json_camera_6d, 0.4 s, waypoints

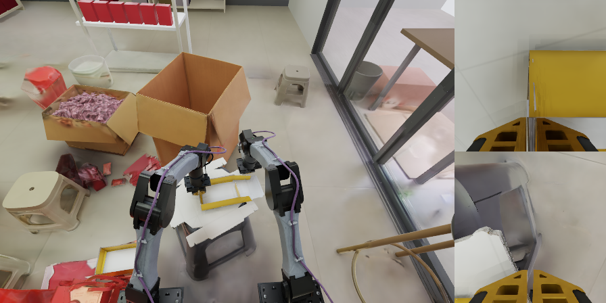R 92 95 1008, -5 50 86, 98 -16 15, 0. L -122 176 914, -1 69 73, 97 -16 16, 3. Camera 1345, 2 -63 -77
{"right": {"position": [0.092, 0.095, 1.008], "rotation": [-0.212, -0.849, 0.484, 0.976, -0.157, 0.151], "gripper": 0.000}, "left": {"position": [-0.122, 0.176, 0.914], "rotation": [-0.224, -0.710, 0.667, 0.975, -0.157, 0.160], "gripper": 0.003}}

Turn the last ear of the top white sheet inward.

{"right": {"position": [0.090, 0.091, 1.004], "rotation": [-0.207, -0.856, 0.474, 0.977, -0.156, 0.145], "gripper": 0.000}, "left": {"position": [-0.121, 0.175, 0.915], "rotation": [-0.234, -0.713, 0.661, 0.972, -0.169, 0.162], "gripper": 0.000}}
